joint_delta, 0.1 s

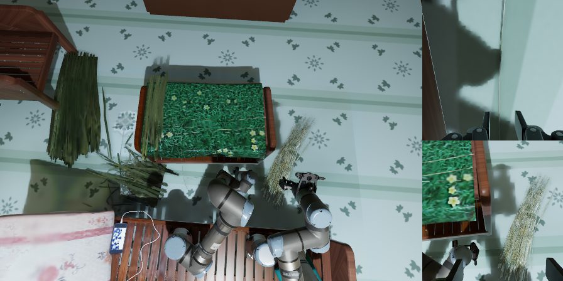R joints -73 -53 -111 -77 80 16, 373 -310 439, 50 -2 -86, -3 -100 0, 88. L joints -122 -145 -107 -23 111 50, 452 -82 -211, 13 34 -93, -98 -11 -17, 31. Camera 232 66 1497, 27 2 -96, 8 -100 0

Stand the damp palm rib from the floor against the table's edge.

L494431603426461521500
